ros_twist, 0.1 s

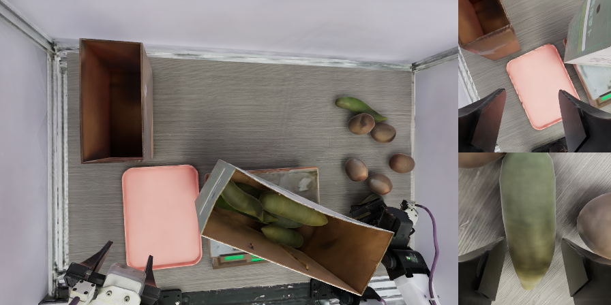R 238 -375 24, 29 -42 -86, -80 -60 3, 66. L 283 290 381, 71 -29 -64, -38 -93 0, 65. Camera 455 204 852, -1 -17 -99, 0 -99 17

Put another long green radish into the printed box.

right_twist: {linear: {x: 0.000, y: 0.000, z: 0.000}, angular: {x: 0.00, y: 0.00, z: 0.00}}
right_gripper: {position: 0.066}
left_twist: {linear: {x: 0.000, y: 0.000, z: 0.000}, angular: {x: 0.00, y: 0.00, z: 0.00}}
left_gripper: {position: 0.065}
